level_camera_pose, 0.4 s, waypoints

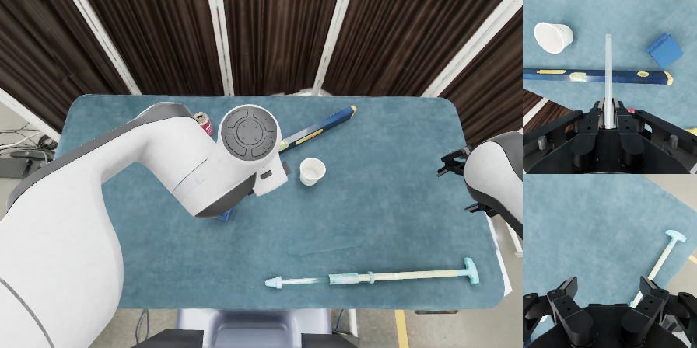R 438 604 188, -1 100 0, 48 0 -88, 85. L -23 612 281, -3 94 35, -88 14 -45, 11. Camera 853, 1 94 35, 100 -1 0
R610651297499600500548500412085 L494653320497594535412514455011

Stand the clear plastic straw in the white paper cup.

R610651297499600500548500413085 L534653333488578561402501480011
